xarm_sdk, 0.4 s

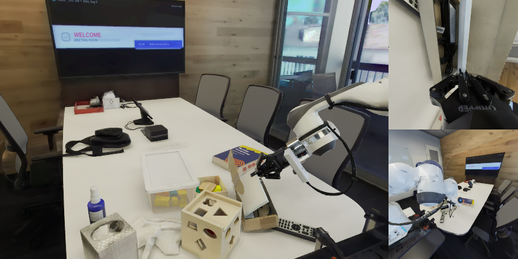R 612 -16 108, 38 69 -62, 31 54 78, 8. Camera -124 575 623, 86 -38 -33, -40 -92 1
arm.set_servo_cartesian([611.6, -15.8, 108.4, 128.5, -0.8, 150.6])
arm.set_gripper_position(74)

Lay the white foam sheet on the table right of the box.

arm.set_servo_cartesian([604.0, -13.5, 115.1, 128.3, -0.1, 152.1])
arm.set_gripper_position(0)
